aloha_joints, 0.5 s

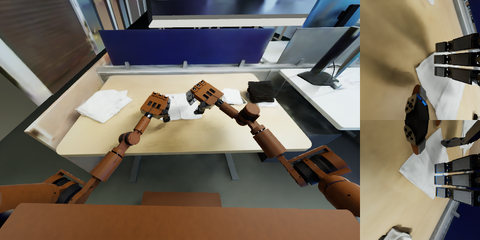R joints 147 -77 -130 -57 -49 -22 80, 701 -89 96, 9 4 -99, -99 10 -9, 58, tips -132 -47 136, -158 -114 133, -136 -144 130, -114 -170 117. L joints -108 -85 -65 76 -46 6 -136, 674 120 38, 0 2 -100, 89 46 1, 59, tips -133 56 132, -151 123 129, -127 150 128, -102 175 117. Torso joints 481. Base. Head 0 49. Camera 88 0 648, 67 2 -74, 2 -100 -1
[-1.885, -1.482, -1.141, 1.325, -0.810, 0.103, -2.373, 0.48, -0.133, 0.056, 0.132, -0.151, 0.123, 0.129, -0.127, 0.150, 0.128, -0.102, 0.175, 0.117, 2.568, -1.344, -2.267, -0.988, -0.853, -0.379, 1.403, 0.51, -0.132, -0.047, 0.136, -0.158, -0.114, 0.133, -0.136, -0.144, 0.130, -0.114, -0.170, 0.117, 0.481, 0.000, 0.000, 0.000, 0.000, 0.849]

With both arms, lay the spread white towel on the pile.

[-1.922, -1.452, -1.056, 1.257, -0.905, 0.193, -2.364, 0.48, -0.133, 0.056, 0.132, -0.152, 0.123, 0.129, -0.127, 0.150, 0.128, -0.101, 0.174, 0.117, 2.418, -1.492, -1.877, -0.850, -1.269, -0.599, 1.414, 0.50, -0.132, -0.047, 0.136, -0.158, -0.114, 0.133, -0.136, -0.144, 0.130, -0.114, -0.171, 0.117, 0.478, 0.000, 0.000, 0.001, 0.000, 0.847]
